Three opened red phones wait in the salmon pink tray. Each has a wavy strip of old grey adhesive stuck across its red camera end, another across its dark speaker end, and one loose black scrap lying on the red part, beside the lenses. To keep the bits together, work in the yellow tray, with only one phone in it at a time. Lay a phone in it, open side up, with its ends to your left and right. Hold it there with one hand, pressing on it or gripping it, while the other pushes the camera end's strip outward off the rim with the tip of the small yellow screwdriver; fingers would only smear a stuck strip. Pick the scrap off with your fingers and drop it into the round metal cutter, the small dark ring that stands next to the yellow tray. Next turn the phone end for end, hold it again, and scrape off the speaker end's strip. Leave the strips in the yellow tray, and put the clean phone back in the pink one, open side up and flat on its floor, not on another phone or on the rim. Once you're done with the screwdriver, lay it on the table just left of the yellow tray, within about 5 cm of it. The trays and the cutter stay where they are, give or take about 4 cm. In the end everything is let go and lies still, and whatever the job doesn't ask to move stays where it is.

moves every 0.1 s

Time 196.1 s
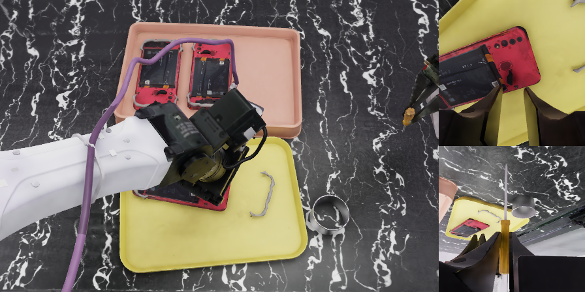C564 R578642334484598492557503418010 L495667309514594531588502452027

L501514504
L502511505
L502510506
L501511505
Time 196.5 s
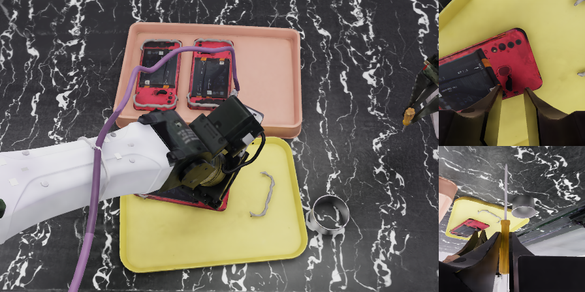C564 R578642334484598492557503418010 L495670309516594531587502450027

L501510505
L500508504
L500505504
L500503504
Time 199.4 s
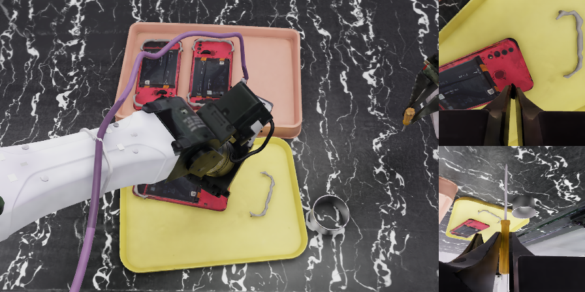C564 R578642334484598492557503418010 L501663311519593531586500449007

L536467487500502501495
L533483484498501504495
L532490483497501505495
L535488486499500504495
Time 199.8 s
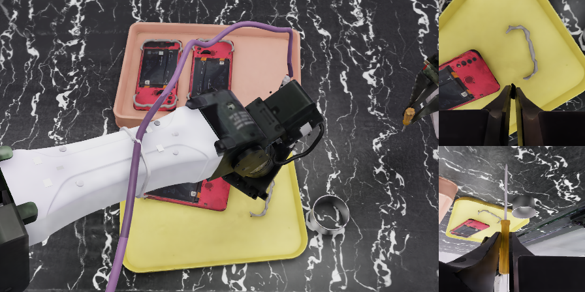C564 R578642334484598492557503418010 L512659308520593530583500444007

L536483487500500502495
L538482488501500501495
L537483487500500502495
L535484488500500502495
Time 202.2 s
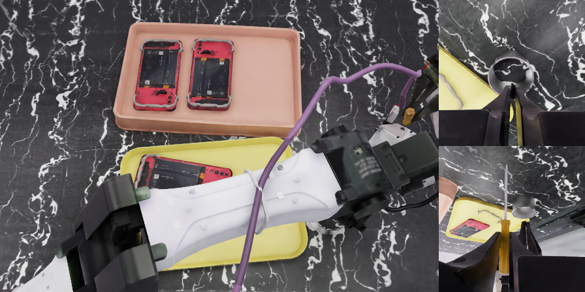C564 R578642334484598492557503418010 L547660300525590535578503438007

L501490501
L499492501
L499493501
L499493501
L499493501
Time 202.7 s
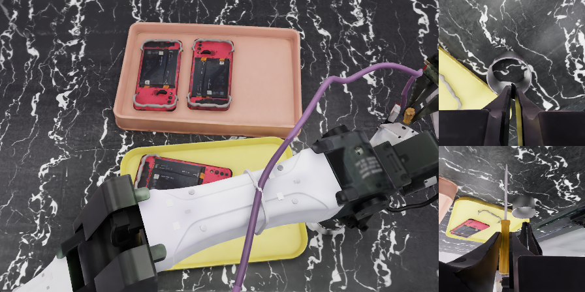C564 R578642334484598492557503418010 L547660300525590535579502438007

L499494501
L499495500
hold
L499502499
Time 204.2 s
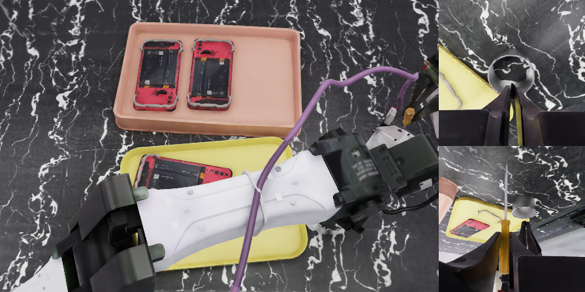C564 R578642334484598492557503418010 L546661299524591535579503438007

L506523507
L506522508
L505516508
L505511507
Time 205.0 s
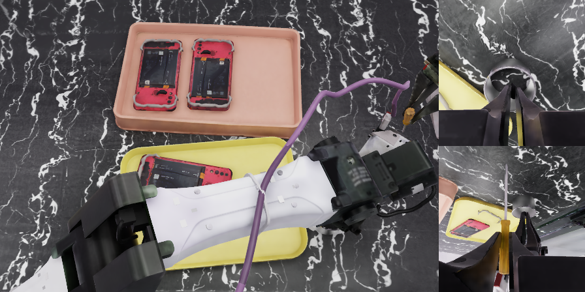C564 R578642334484598492557503418010 L547667300526590536579501439013

L501507503500501500513
L500506502
L500506501
L500506499
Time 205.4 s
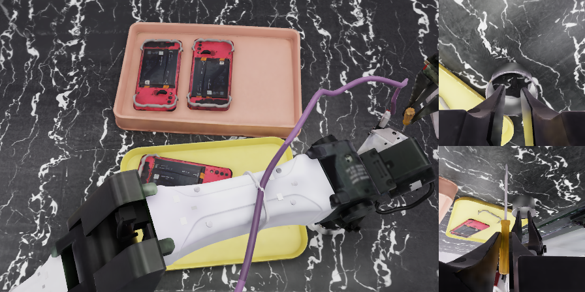C564 R578642334484598492557503418010 L547667301527589536579501438020

L499505498
L499492498499503501500
L498480499499505501500
L492467500499510502509
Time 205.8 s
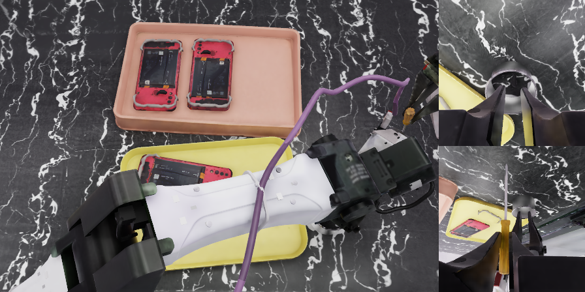C564 R578642334484598492557503418010 L547666301528590535577501436021

L487454502498513502509
L472464504496517505517
L459472505494520507511
L461477503495517506508
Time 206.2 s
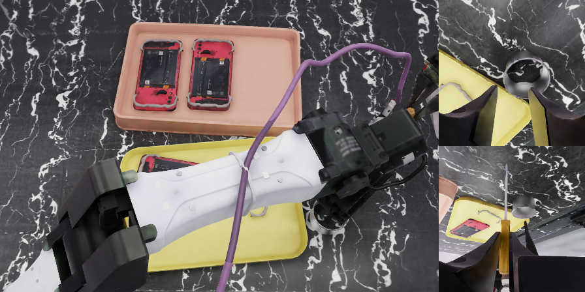C564 R578642334484598492557503418010 L541661305527592527567502426038

L458482502494518507511
L458485500494520507511
L464489496494518507508
L459490498494519508511
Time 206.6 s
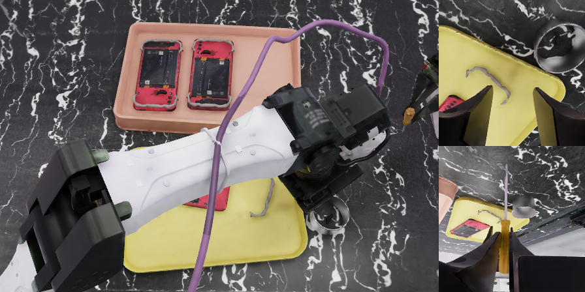C564 R578642334484598492557503418010 L530661308523595519555503417050

L458488500495520508511
L462487498495518507508
L458487499495518508511
L456487500495519508510
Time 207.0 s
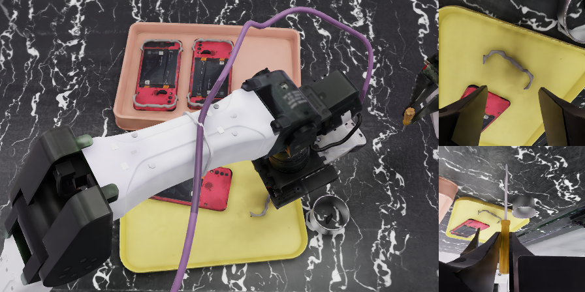C564 R578642334484598492557503418010 L521662311519597512544503410061

L461488497496517507508
L457489498496519509512
L456489499496520509511
L461489497496518508508
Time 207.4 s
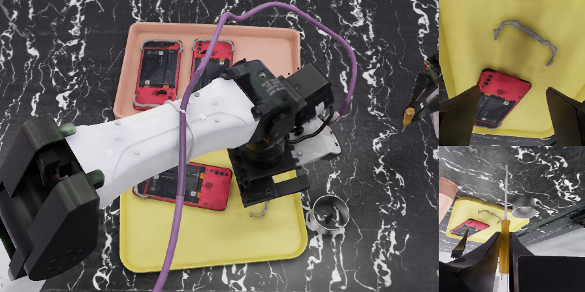C564 R578642334484598492557503418010 L508663313510599506526503404079

L457490498496519509509
L457491498497519510509
L463490496498517509506
L465491497499517509500
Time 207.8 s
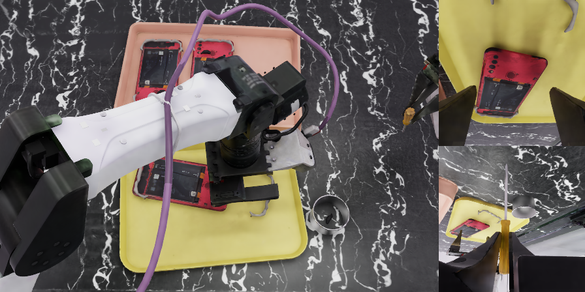C564 R578642334484598492557503418010 L499665315503600501511501401087

L469492499500516509500
L470492499500515509500
L473491500500513508500
L476491500501511507500
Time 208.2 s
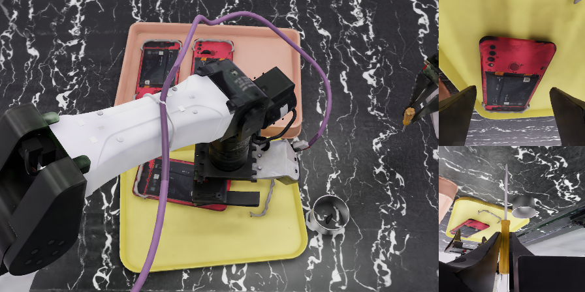C564 R578642334484598492557503418010 L494667316498600501498501400087

L479490499501510506500
L481489498501508505500
L483489499502508505500
L483490499502507505500
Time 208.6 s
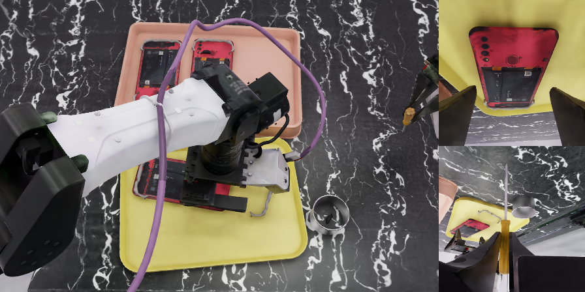C564 R578642334484598492557503418010 L489668316493600501489500401087

L484490500502507505500
L488489500502505503500
L491487500502503502500
L493486500
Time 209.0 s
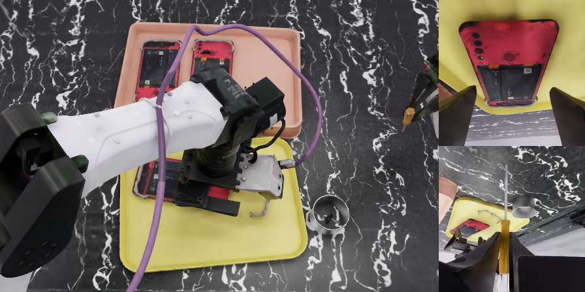C564 R578642334484598492557503418010 L488669316490600501484500401087

L493486500
L494486499
L494486499
L494487499
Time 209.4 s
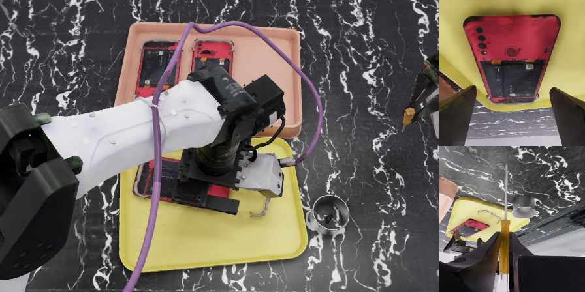C564 R578642334484598492557503418010 L487667317491600503484501401087

L495492498
L495497497
L495501496498500503500
L497502497
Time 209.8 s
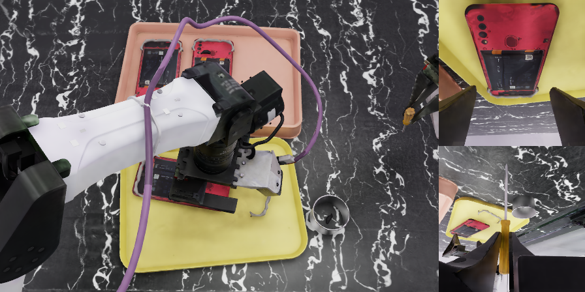C564 R578642334484598492557503418010 L487664317491600504484503401087

L498503498
L500503499
L501503500
L501503500
L501503500
L501503500
L501503500
L501503500
L501503500
L501503500
L500510501
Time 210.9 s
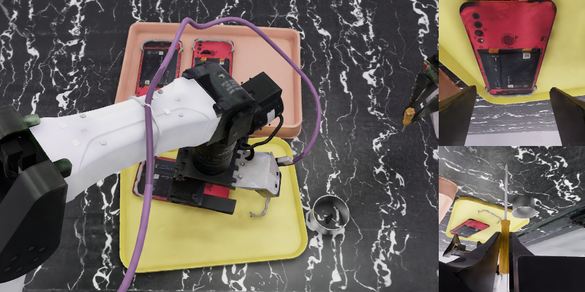C564 R578642334484598492557503418010 L486665316490599503484502401087

L500516502
L500517502
L500518502
L501516503
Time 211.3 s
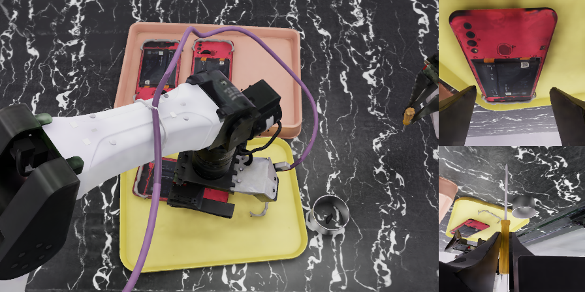C564 R578642334484598492557503418010 L485669316488599502484500401087

L501514504501499498500
L501514504
L501513503
L501513503
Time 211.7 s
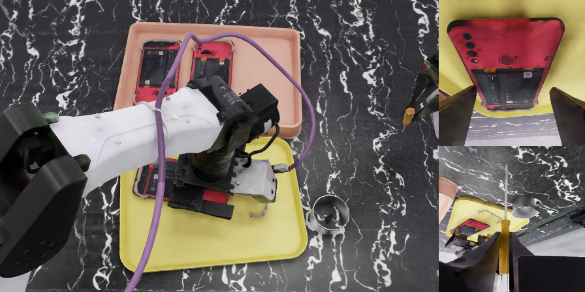C564 R578642334484598492557503418010 L485672316488599502484500401087

L502513502
L502510502
L501508501
L501505501
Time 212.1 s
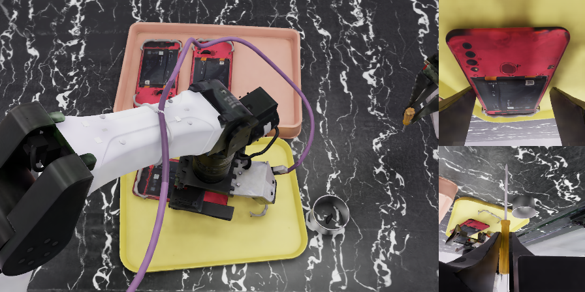C564 R578642334484598492557503418010 L485674316488599503484501401087

L501504501
L501504501
L501504501
L500504501
L500503501
L501503501
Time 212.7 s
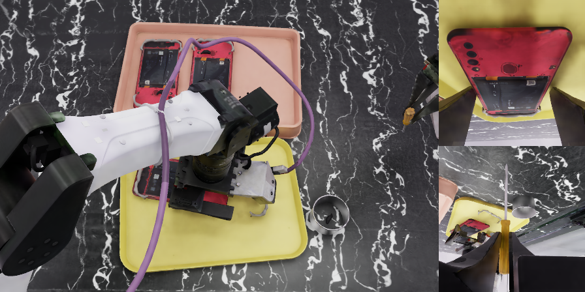C564 R578642334484598492557503418010 L485674317488599503484501401087

L501503500
L501503500
L501503500
L501503500
L500503500500499500500
L499502500500499502500
L499502500500499502475
L499502500500499501475
L499502499499499501482
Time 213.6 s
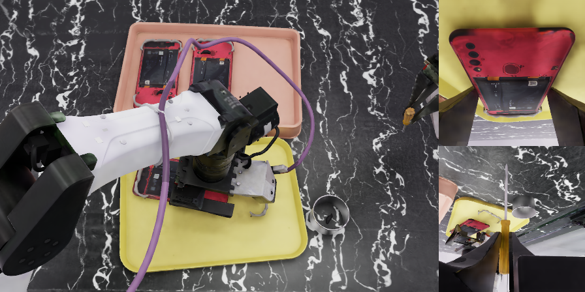C564 R578642334484598492557503418010 L485674317488599504484502401081

L499502498499499501482
L499501498499500501482
L500490498
L500479498499500500490
L497469497499496499490
L492458495500492498490
L487456493500486497490
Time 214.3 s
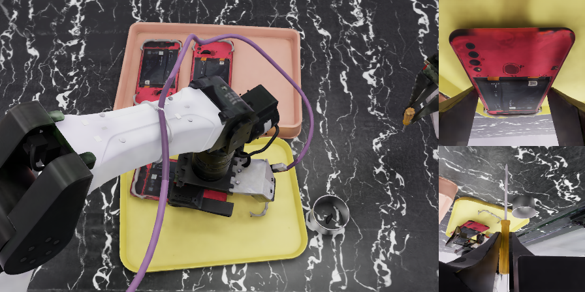C564 R578642334484598492557503418010 L484672316486599502487500401081

L482455492502482497490
L487458494503462496490
L493464494504443497490
L498472494503427497490
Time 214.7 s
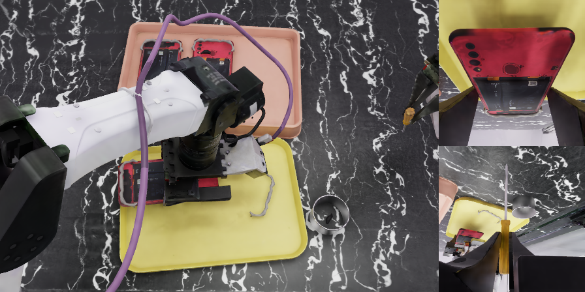C564 R578642334484598492557503418010 L479667315486599499513501401081

L502476495503419498490
L503482494502416499490
L504486492500414499490
R487502495 L505487492500413499490
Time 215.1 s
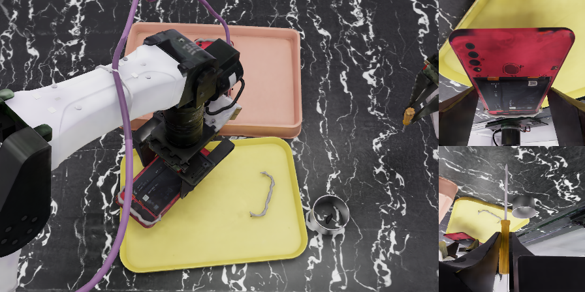C564 R578642334484598492557503418010 L478664313490599493584504445081

R473503490 L507487493500413499490
R461505485 L507486493500422498490
R452502483 L510481497503430497490
R451498485504502500490 L513476501506438496490
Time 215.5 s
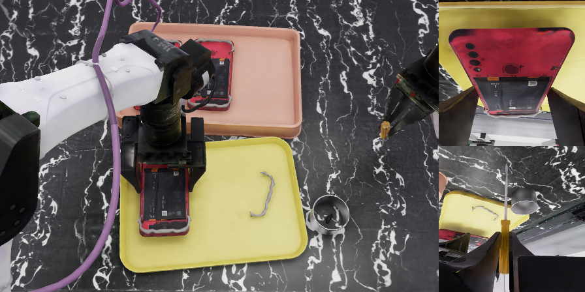C564 R568645329485598488559499420010 L478667309493598484599509514081

R464496491504504500490 L513474503507453495490
R465499491503504501490 L512476504507454495490
R463501490502505501490 L510478504506454495490
R456503486502504501490 L508480504505449496490
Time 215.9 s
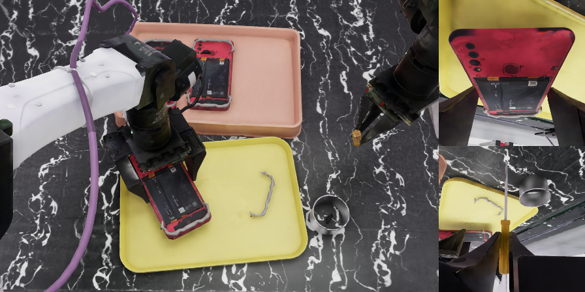C564 R557646326486598489559500419010 L480666308498599486583510555081

R461500488502503501490 L508478505505458495490
R461499489503504502490 L509478507506456495490
R462500489503505502490 L509478507506455495490
R458502486502504501490 L508479506506450496490
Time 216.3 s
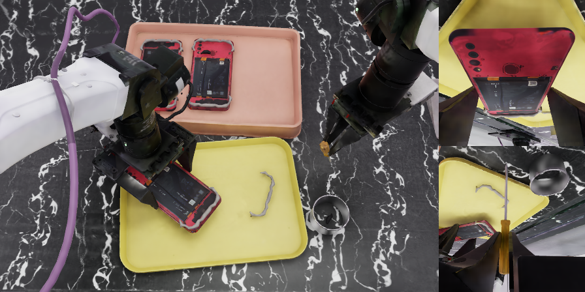C564 R547647323486598490559500419010 L481666309501599488559509580081

R462499488502503502490 L508479506506458496490
R462499489502504502490 L508482507506466495490
R462500488502505502490 L509485507506474495490
R457502484501504502490 L508489506505478495490
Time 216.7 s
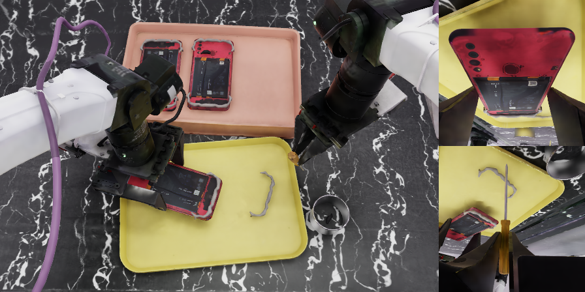C564 R536649319486598490559500419010 L481666309504599490526509596081

R462500486502503502490 L508487505505484495490
R462500487501504502490 L508492505506489495490
R462501489501505502490 L508497505506494495490
R457503487501505502490 L508504504506496495490
